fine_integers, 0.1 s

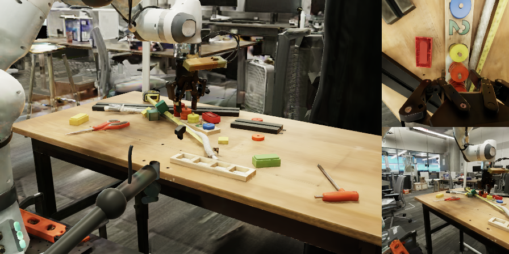R 715 13 47, 1 0 -100, -93 36 -1, 51. Camera -446 -809 437, 78 54 -30, 57 -82 0
71460,1275,4682,-17721,25836,-30,5050

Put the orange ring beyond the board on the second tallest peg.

70842,954,7365,-17809,25883,46,4987
